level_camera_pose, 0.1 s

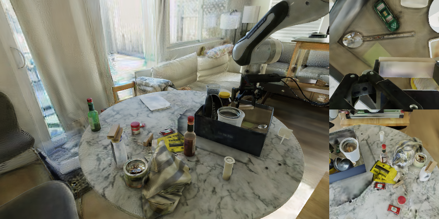R 384 409 806, 1 100 -10, -100 0 -8, 75. Camera 526, -1 46 89, 100 2 0
R596602452501600490400500492075

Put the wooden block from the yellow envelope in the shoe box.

R596610452500600491400500492035
